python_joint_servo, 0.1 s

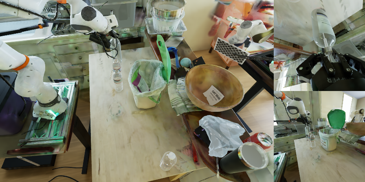R joints 6 -21 25 -141 59 143 -66, 436 341 273, 25 60 -76, -84 52 14, 31. Camera 528 -599 880, 4 60 -80, 100 -7 0
arm.servo_j([0.107, -0.373, 0.439, -2.456, 1.038, 2.500, -1.148])
arm.gripper.move(0.031)

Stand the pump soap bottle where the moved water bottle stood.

arm.servo_j([0.128, -0.576, 0.408, -2.615, 1.054, 2.449, -1.138])
arm.gripper.move(0.000)
